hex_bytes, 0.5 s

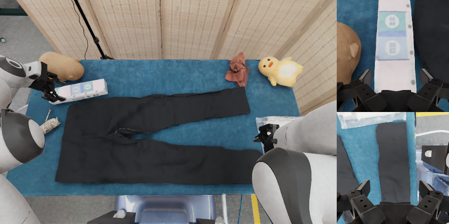R 266 539 81, -1 100 0, -11 0 -99, 85. L -516 794 434, 44 90 9, 25 -2 -97, 85. Camera 852, 0 93 38, 100 0 0

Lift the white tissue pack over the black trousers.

8008008008008008000017FF8048D5805805809001
